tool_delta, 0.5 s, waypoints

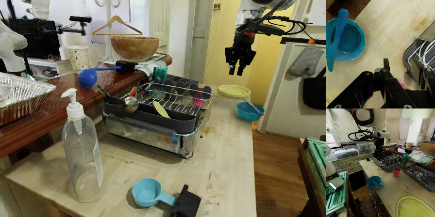R 299 183 723, -8 99 -15, -93 -13 -34, 35. Camera 396, 2 44 90, 100 -4 0

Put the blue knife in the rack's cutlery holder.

R466363535502533539499
